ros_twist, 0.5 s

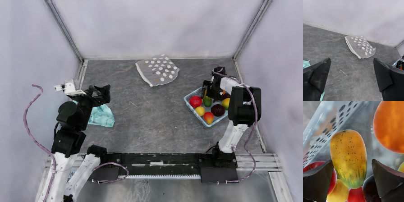R 377 -317 35, 31 2 -95, -23 -97 -10, 74. L 233 260 369, 100 -10 -2, -8 -92 38, 89. Camera -165 16 950, 50 2 -87, 0 -100 -3

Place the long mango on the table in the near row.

right_twist: {linear: {x: 0.000, y: 0.000, z: -0.004}, angular: {x: 0.00, y: 0.00, z: 0.00}}
right_gripper: {position: 0.074}
left_twist: {linear: {x: 0.000, y: 0.000, z: 0.000}, angular: {x: 0.00, y: 0.00, z: 0.00}}
left_gripper: {position: 0.089}
